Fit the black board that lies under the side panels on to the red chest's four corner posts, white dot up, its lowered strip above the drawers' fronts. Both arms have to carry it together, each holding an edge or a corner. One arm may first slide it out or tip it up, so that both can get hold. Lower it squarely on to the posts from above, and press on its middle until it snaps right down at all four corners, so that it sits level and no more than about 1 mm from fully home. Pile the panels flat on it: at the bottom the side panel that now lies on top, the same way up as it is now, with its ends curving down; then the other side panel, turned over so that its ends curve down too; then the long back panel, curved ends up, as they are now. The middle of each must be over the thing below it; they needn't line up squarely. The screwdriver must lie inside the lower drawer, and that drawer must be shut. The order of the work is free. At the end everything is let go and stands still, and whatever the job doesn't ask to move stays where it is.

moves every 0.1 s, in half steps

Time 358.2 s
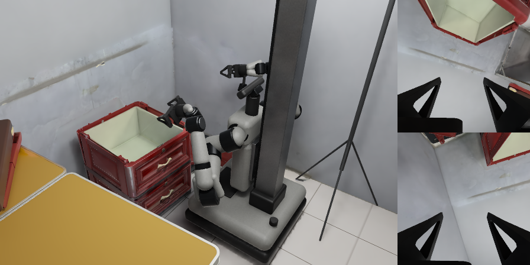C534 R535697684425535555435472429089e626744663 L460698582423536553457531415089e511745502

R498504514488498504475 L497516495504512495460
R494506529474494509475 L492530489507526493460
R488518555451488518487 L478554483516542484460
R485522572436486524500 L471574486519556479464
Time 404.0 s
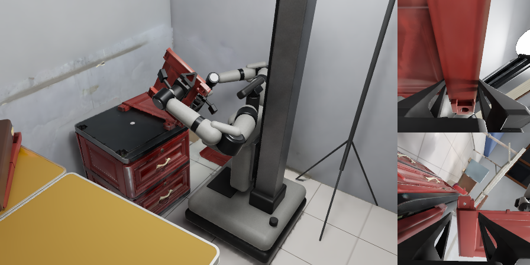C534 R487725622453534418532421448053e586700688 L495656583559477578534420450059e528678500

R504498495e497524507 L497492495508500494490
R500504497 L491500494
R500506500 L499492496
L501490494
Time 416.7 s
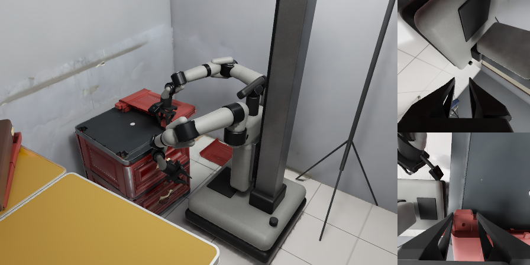C534 R456737615487598484417498555047e536679656 L490783559582557505551424541028e487688524

R505506497 L509654509525442463500
R506478505 L487644526533432477500
R510450507 L477638533533426484500e476626483
R535430512500500497500 L468620538533422491500e491616477
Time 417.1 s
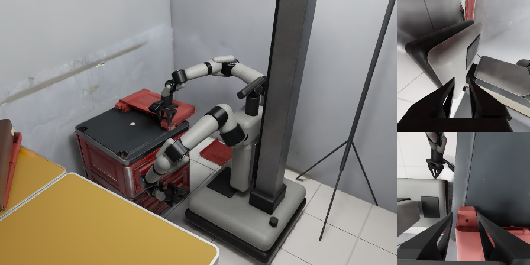C534 R459732615490598483417501555049e538675656 L483810568574538556520408535028e479710524

R558426513500500497500 L468610530533420494500
R607452509499500488500 L465598523529420496500
R641478505499500481500 L456584534530420501500
R652518517497502475500 L450566540528420502500
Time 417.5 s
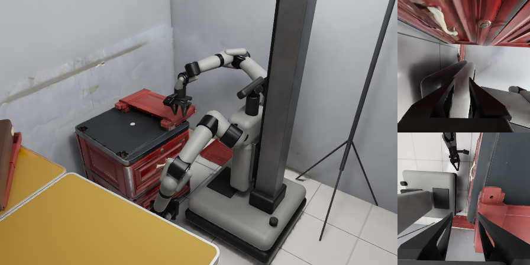C534 R480725616498598483416508553049e552668660 L472827575528521594506402520028e481729520

R644542530497504475500e590484534 L449558546530420501500
R631576542496508473500e580500536 L457550536527426500500e536584484
R615590548497508478500 L462544532523432501500e540580484
R601600546495508479500 L479532522517450496500
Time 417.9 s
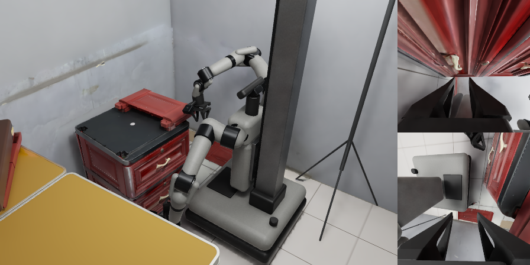C534 R506740624515597482420523556049e565669668 L459834582478503597503400504028e487743518

R599612545494510477500 L493528515511464495500
R587618543490514480500 L495514511506482498500
R581624541492516481500 L497502510504494499500
R568630547493522483500 L501498504e512508486
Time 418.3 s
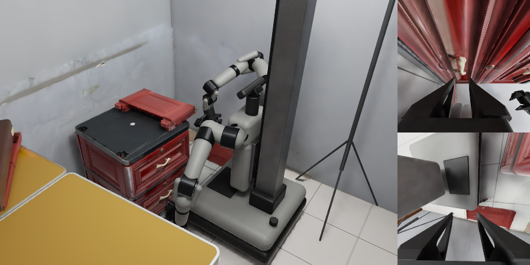C534 R523765633527593476430536562049e572680676 L458837584466500594502400500028e490748518

R560632546492524486500 Le514508482
R544634555494532487500 L514506502
R534636564495536486500 L520514493497502495500
R526638567496538488500 L504504499
